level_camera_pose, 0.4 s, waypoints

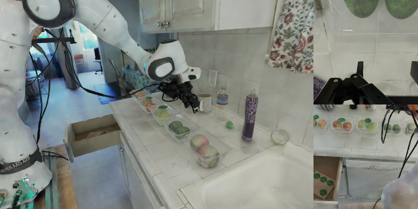R 148 363 792, 31 94 16, -43 -1 90, 67. Camera 489, -2 38 92, 100 6 0
R537591448531594516457499590067

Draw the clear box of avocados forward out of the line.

R543609450530594514458500591067
